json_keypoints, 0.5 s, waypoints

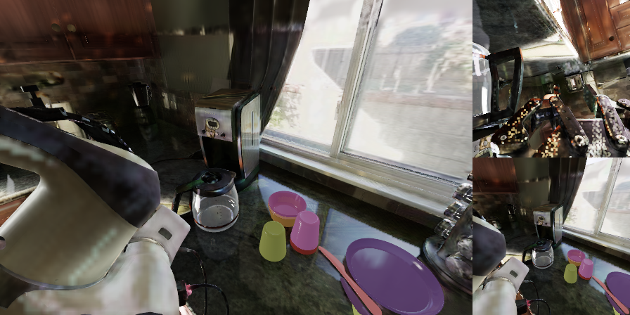R 278 -1 141, 21 87 -45, -91 33 23, 38. Camera 234 -399 491, 60 65 -47, 72 -69 -4
{"arm": {"points": [253.7, -105.7, 195.0, 305.1, -11.0, 134.7, 251.7, 8.6, 148.2]}}

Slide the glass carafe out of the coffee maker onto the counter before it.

{"done": true}
